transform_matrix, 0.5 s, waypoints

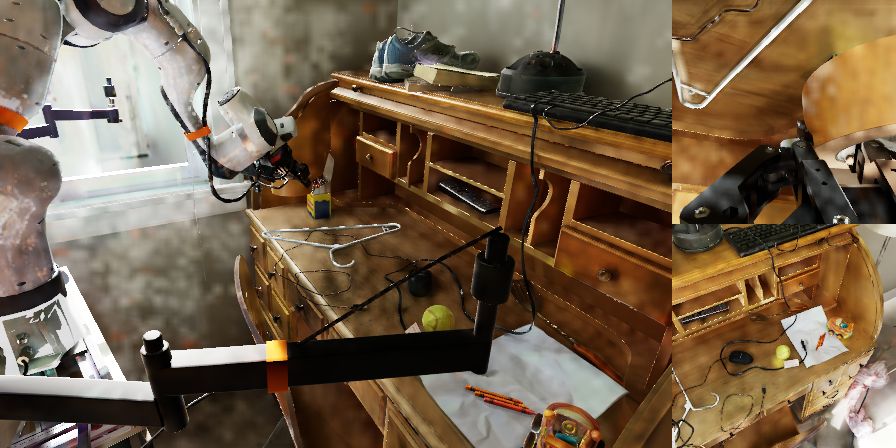R 705 174 323, 63 4 -77, -13 99 -6, 27. Camera 11 -854 751, 57 71 -41, 78 -62 0
matrix: -0.763 -0.127 0.633 0.705 -0.134 0.990 0.038 0.174 -0.632 -0.056 -0.773 0.323; gripper: 0.027

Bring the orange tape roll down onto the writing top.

matrix: -0.743 -0.177 0.645 0.718 -0.133 0.984 0.117 0.222 -0.656 0.001 -0.755 0.260; gripper: 0.000
